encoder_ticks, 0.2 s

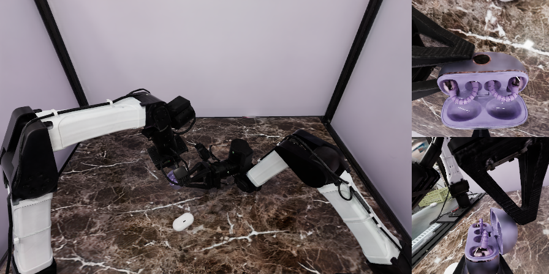R joints 47 145 81 71 -72 24, 275 74 96, -41 91 4, 86 41 -30, 27. L joints -45 113 100 -67 -5 107, 308 118 128, 18 -7 -98, -48 87 -15, 0. Camera -179 13 651, 77 0 -64, 0 -100 -1
2583,3695,2970,2851,1226,2320,27,1541,3329,3181,1291,1993,3261,0

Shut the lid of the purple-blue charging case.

2584,3695,2970,2851,1228,2319,0,1514,3308,3174,1275,1987,3224,0
